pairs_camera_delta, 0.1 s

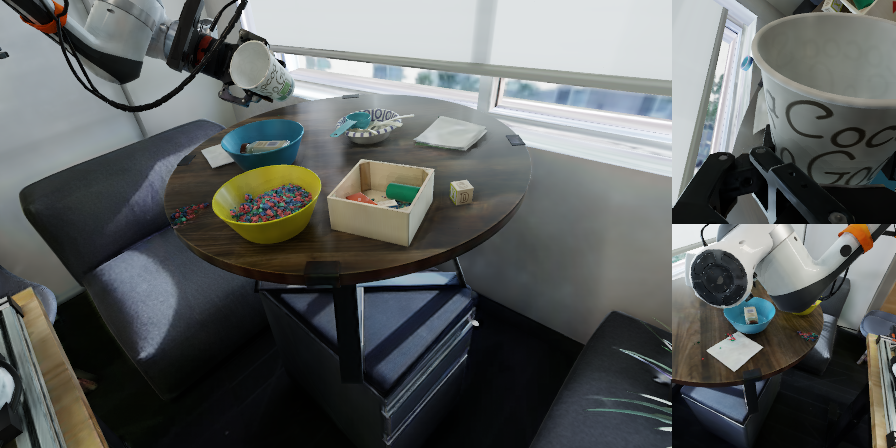R -120 -286 744, 93 36 -2, -36 93 12, 70. Camera 370, -11 -79 -60

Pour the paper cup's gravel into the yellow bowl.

position x=-1 y=-17 z=+56 rotation rx=-20.8 ry=-8.1 rz=-1.6 grip=-1
